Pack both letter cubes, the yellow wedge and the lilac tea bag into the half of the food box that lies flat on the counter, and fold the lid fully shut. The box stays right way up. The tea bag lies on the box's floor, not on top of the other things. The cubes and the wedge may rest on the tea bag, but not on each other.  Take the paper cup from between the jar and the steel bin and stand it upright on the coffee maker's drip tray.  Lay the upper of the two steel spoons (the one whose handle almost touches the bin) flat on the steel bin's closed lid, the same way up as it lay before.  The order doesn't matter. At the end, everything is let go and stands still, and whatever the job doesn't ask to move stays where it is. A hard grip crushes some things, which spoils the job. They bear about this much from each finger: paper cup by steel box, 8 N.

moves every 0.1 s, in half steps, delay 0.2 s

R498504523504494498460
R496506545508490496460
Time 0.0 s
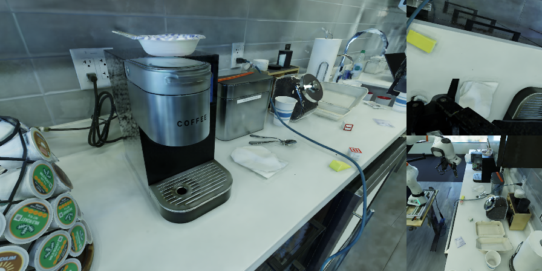C530 R598538349470594486440470426089e687453261

R491514596517478490460
R487520643526470485460
R481526678532464481468
R477532696533460480478
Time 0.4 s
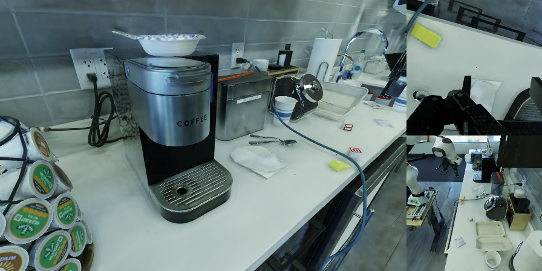C530 R598539354472595489444474421061e684453264

R474534704534458478488
R475532706535456477500
R475530706535456477500
R473528705535458477500
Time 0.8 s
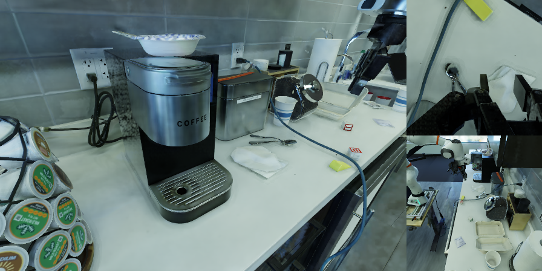C530 R596543378481598501458493409034e671453278

R470534703534458478500
R467542700534460478500
R464548683530462480500
R461552668529466482500
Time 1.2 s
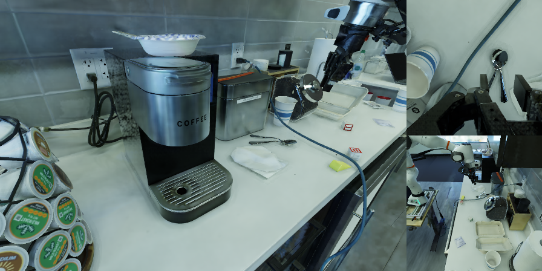C530 R593548405490598515478512403034e658458293

R466542635521474486500
R470532606517480488500
R481514571512486491500
R489498547509492494500
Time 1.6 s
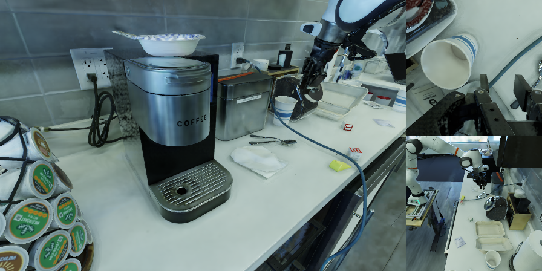C530 R588557425494597525493524403034e648466305

R494490531507494498500
R500488523506496499500
R501490518504496498500
R502492517
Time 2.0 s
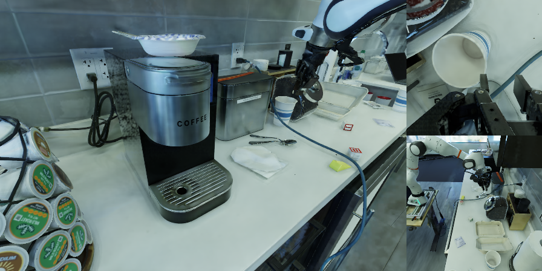C530 R586559430495596527497527404034e645470309

R501496516
R500500510
R498502506
R499502502
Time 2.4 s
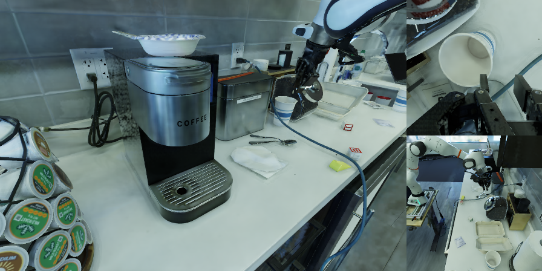C530 R586557432495596529499528404034e645470309

hold
hold
hold
hold
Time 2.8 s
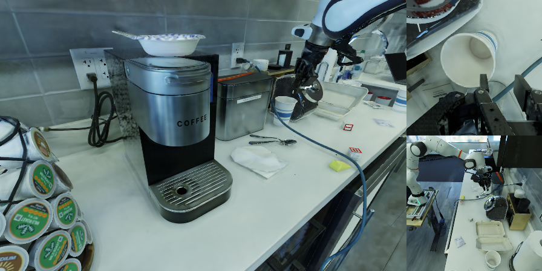C530 R586558433496596529499529404034e644471310

R499522504
R499544512
R496570519
R494588525
R492586527
R491578526
R488562523
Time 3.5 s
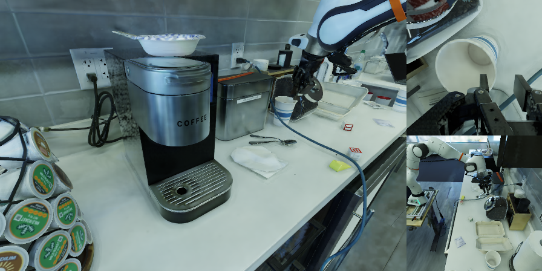C530 R587566435497596529499529404034e642474313

R486548519501500506500
R485528514500500507500
R485514506500500507500
R488504503500500507474
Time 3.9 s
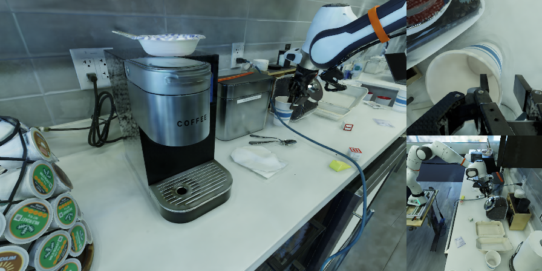C530 R587577438498596529500529404034e640479317

R489498502498500506474
R488498499498500506477
R490500497498502506487
R492496497502502504500
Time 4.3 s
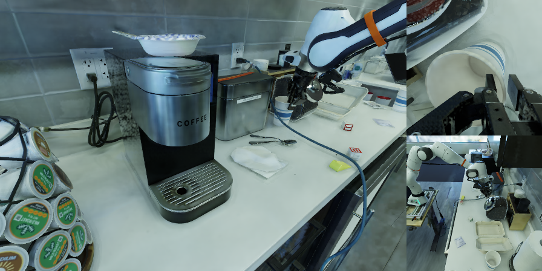C530 R586578439498595530500530405021e639480318

R496494499508500503500
R497488500512500501500
R501488496514500501500
R506478485514502498500
